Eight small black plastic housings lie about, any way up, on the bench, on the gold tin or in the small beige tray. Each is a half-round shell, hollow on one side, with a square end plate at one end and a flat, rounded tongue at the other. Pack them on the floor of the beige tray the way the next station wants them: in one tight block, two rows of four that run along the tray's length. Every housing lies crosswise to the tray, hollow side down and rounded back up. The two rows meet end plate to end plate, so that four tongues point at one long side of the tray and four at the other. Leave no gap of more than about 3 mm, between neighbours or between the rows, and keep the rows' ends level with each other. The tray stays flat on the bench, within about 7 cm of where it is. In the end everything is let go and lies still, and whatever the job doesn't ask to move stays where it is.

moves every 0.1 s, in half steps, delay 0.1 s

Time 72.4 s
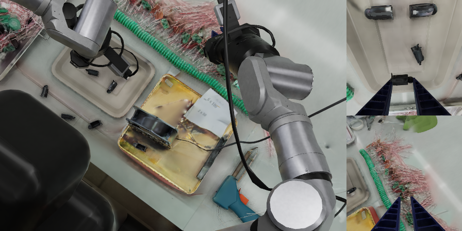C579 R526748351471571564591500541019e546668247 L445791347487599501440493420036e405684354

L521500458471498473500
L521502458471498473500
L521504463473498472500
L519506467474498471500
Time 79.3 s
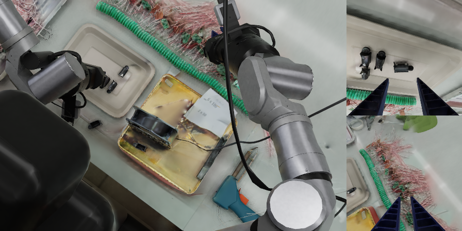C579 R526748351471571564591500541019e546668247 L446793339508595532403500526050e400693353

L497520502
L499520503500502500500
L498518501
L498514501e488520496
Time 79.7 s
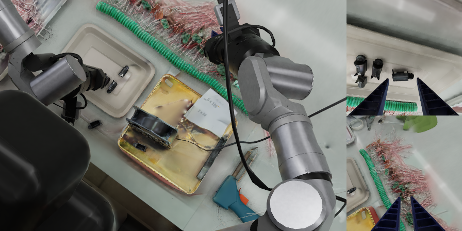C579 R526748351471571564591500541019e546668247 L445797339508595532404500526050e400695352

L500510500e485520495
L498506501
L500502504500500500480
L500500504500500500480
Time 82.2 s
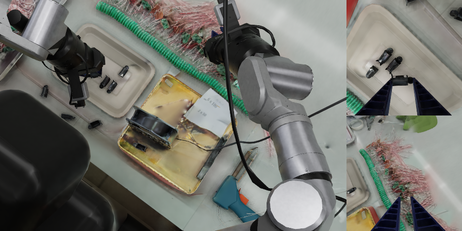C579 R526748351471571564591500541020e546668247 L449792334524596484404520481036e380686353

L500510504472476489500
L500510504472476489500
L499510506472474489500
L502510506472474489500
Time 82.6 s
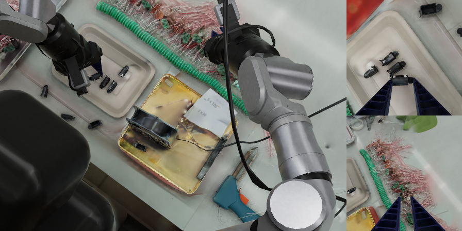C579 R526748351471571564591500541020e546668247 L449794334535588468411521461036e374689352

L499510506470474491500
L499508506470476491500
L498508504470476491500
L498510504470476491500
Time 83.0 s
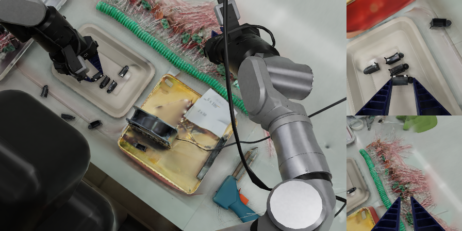C579 R526748351471571564591500541020e546668247 L450795334548577457420517442036e370695348

L498510504470476491500
L498508504470474491500
L498508504470474491500
L497508502470476491500e495536482
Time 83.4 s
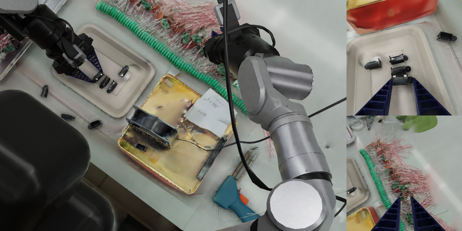C579 R526748351471571564591500541020e546668247 L450795334561562451433508426036e366703344

L497506502470476491500e501536483
L495512503482486497500
L496516500496496500500
L499510503
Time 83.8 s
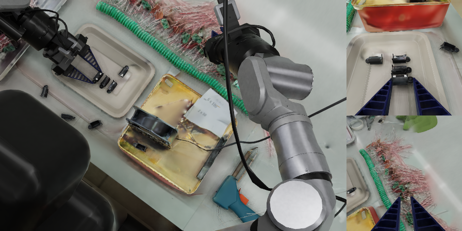C579 R526748351471571564591500541020e546668247 L450797334569553450441500419036e366709342

L498506501
L497504499498500501514
L499502498498500501507
L500496500
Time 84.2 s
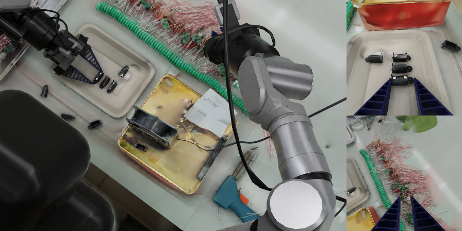C579 R526748351471571564591500541020e546668247 L450798334569553450441500419045e367709342

L500488500
L499480498
L499474498
L499470498502500499507
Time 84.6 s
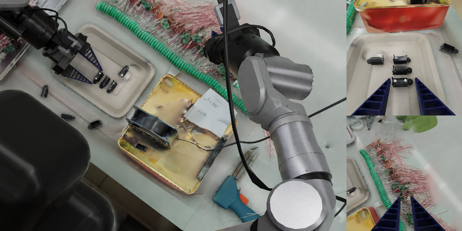C579 R526748351471571564591500541020e546668247 L450794334569553450441500419044e365707342

L502470499502500499507
L502482499500500500505
L502494499
hold
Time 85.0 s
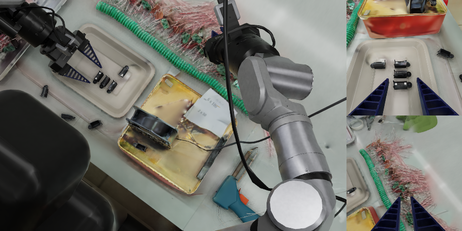C579 R526748351471571564591500541020e546668247 L450790334569553450441500419050e363703343

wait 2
L484502479510512505500
L471502459523522509500
L470498450525528510500
L473498451525528510500
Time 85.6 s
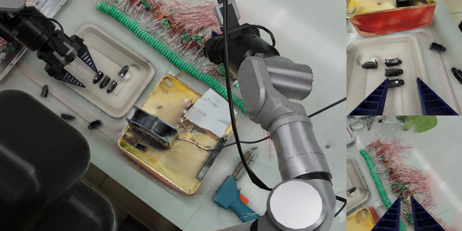C579 R526748351471571564591500541020e546668247 L445791328559563450432507427050e362697345

L476498458525528510500
L477498460524528508500
L482498464524528508500
L480498465525528510500
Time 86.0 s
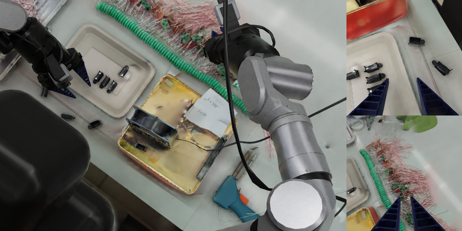C579 R526748351471571564591500541020e546668247 L440792321544577453418513444050e364689348

L483498470527528509500
L484498472527528509500e536466520
L487498473525528510500e534478516
L488498474525528510500
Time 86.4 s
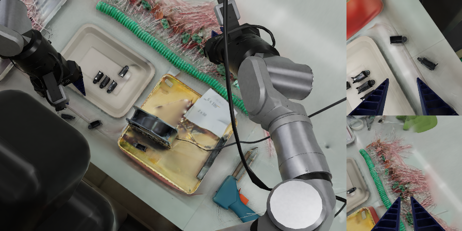C579 R526748351471571564591500541020e546668247 L437792317530588463408516463050e369683351

L488498477525528510500
L489498479525528510500
L491498482525528510500
L494498483525528510500
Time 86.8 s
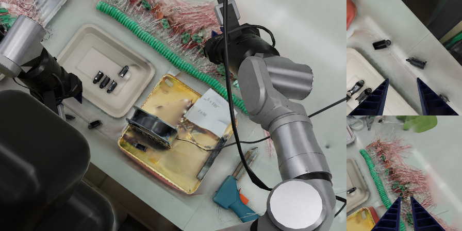C579 R526748351471571564591500541020e546668247 L433792314516596476402513484050e376685353

L495498484525528510500e538536504
L496498486525528510500e542540502
L494500487525526510500
L494500487525528510500
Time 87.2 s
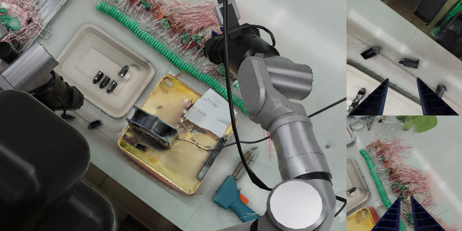C579 R526748351471571564591500541020e546668247 L432792312506600493400506506050e385691353

L494500490520524509500
L495498492517518508500
L496500493509510504500
L496500490
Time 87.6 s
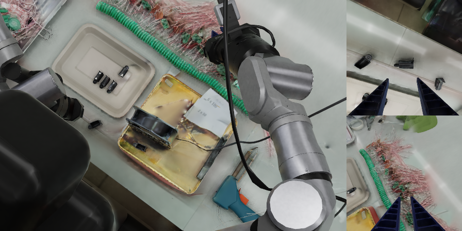C579 R526748351471571564591500541020e546668247 L431792310501600505402500519050e394696353

L494500494
L494500494
L497500495
L497502495
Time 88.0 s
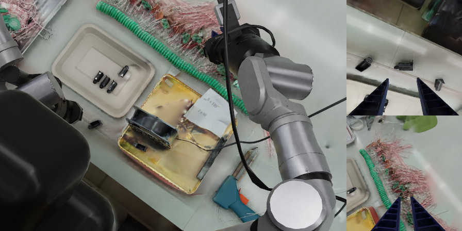C579 R526748351471571564591500541020e546668247 L431792309501600505402500519050e395697352

L498502497
Le510498501
Le510498501
hold
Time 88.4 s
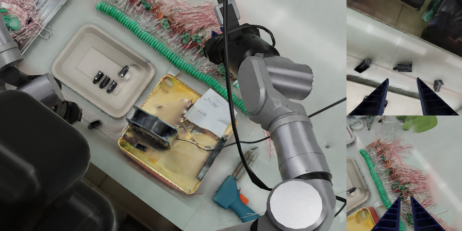C579 R526748351471571564591500541020e546668247 L430792309501600505402500519050e396697352

hold
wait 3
L499516498
L500530496
L495532496
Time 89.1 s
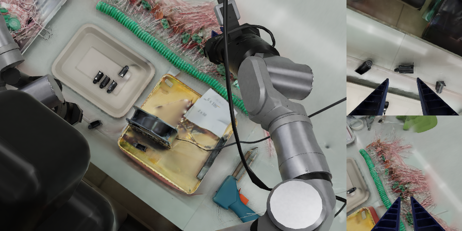C579 R526748351471571564591500541020e546668247 L431794308501600505402500520050e396698352

L496526498
L497520499
L497516502
L498510501
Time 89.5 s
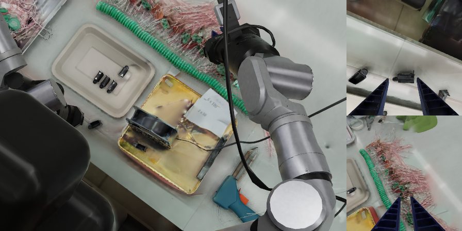C579 R526748351471571564591500541020e546668247 L430798308501600505402500520050e396701351

L498506501e492514495
L498502501501500502481e490514495
L498502504503498501481
L500502504502498499487
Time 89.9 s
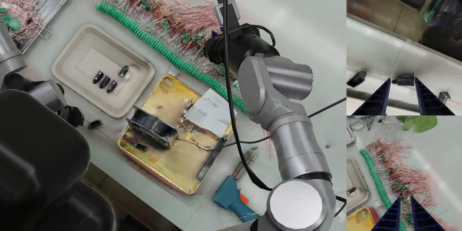C579 R526748351471571564591500541020e546668247 L430799307501600505402500520036e395703350

L499502503500500500495
L499496503500500500495
L499490503501500502495
L498478501501500502505
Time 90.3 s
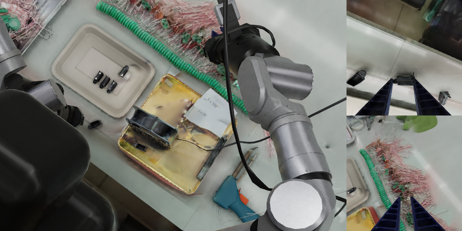C579 R526748351471571564591500541020e546668247 L430799308501600505402500520036e395703350

L503470501
L501480502
L501494502
hold
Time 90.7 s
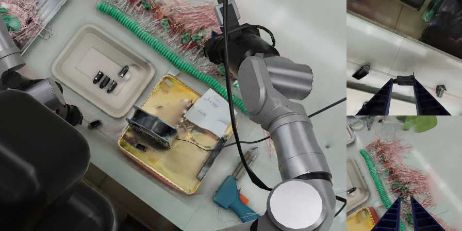C579 R526748351471571564591500541020e546668247 L430795308501600505402500520036e394699352

hold
L503484505488488496500
L508470509476478489500
L527472530474474486500
L539482542473474487500
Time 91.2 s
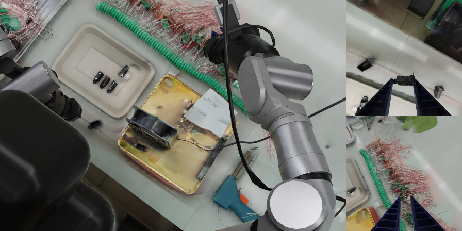C579 R526748351471571564591500541020e546668247 L432791308506599491401507507036e386693353

L548490557475472487500
L548494560475472487500
L546498561474474488500
L547500563474472488500
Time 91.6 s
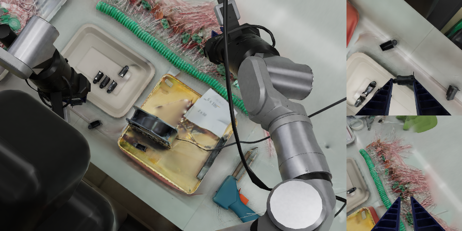C579 R526748351471571564591500541020e546668247 L441789318518594472402514487036e378685353

L548502564475472487500
L544502562475472487500
L544504562475472490500
L545506559475472490500
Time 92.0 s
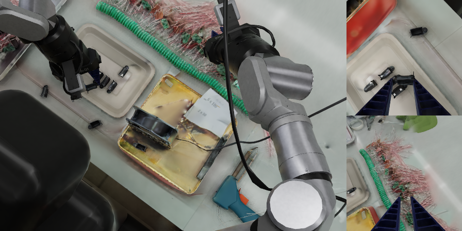C579 R526748351471571564591500541020e546668247 L451789329532585459408518466036e376688352

L541508557472472489500
L537510555472472489500
L533512548472472489500
L528512539472472489500
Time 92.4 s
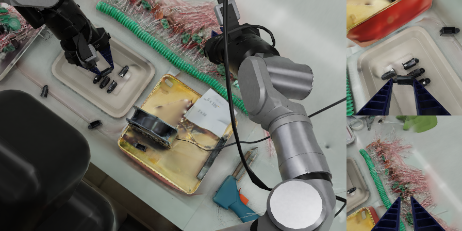C579 R526748351471571564591500541020e546668247 L460790338548572450418516446036e378697350

L518518529472472489500e514548484
L512520523472472489500e513548482
L501524513472474489500
L501522509471474488500
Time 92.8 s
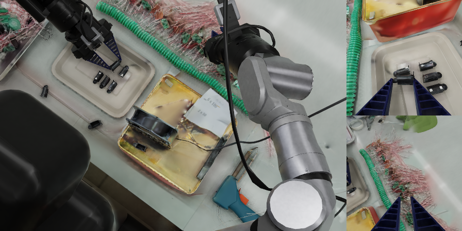C579 R526748351471571564591500541020e546668247 L463793342563557447431510428036e380708347

L499518506472474489500
L498514504472472489500
L495514503482482495500
L494516502493494497500
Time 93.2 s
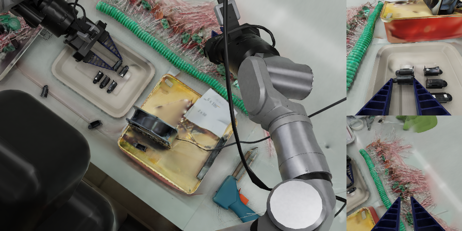C579 R526748351471571564591500541020e546668247 L463796343575543449444500417036e382717342

L499506503
L499504503
L498502501500498500514
L500500500500500500508
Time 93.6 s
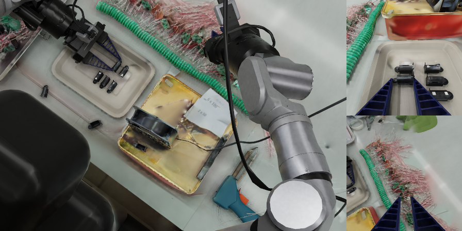C579 R526748351471571564591500541020e546668247 L463797343575542450444500417039e383718341

L499492498
L500486500
L500480500
L500474500
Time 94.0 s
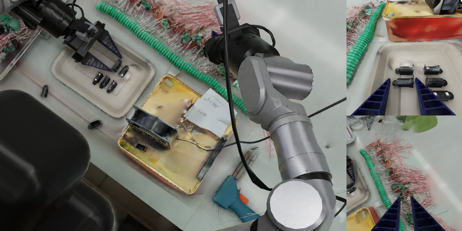C579 R526748351471571564591500541020e546668247 L463795343575542449444500417044e381717342

L499470498500500500506
L501470497500500500506
L501482497
L501492497
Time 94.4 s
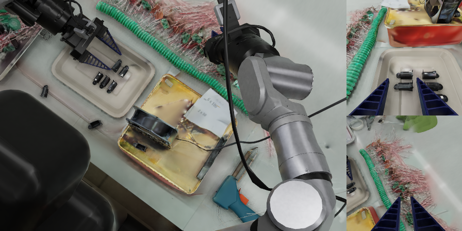C579 R526748351471571564591500541020e546668247 L463790343575543449444500417049e377713343

hold
hold
hold
hold
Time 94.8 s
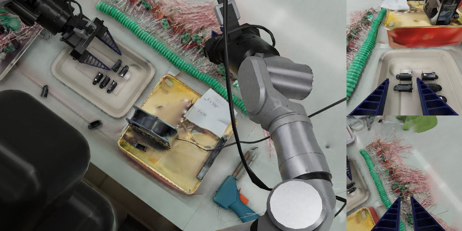C579 R526748351471571564591500541020e546668247 L463790343575542449444500417049e375711344

L470502491507504507500
L442504480514508517500
L450504477511508514500
L453500471511510514500
L438504470516512521500
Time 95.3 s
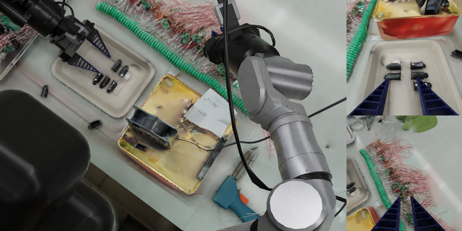C579 R526748351471571564591500541020e546668247 L453790340567555451440501420049e369704345

L454502477511508514500
L461500475511510514500
L446504475517512520500
L444500476520514523500
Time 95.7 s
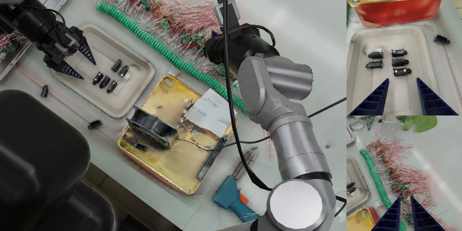C579 R526748351471571564591500541020e546668247 L444791336558567453436501423049e364695346

L449500473520514523500
L454498477518514521500
L457498478518514521500
L464500480516498521500e511450510
